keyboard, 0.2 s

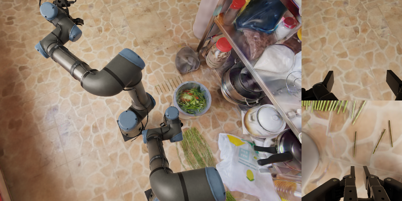R 117 1251 234, 0 100 1, -78 0 -63, 16. L -483 916 793, -4 87 50, 100 0 8, 87. Camera 1406, 0 95 30, 100 0 0

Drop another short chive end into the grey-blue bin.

R> d8 f58 s7 e2 x1
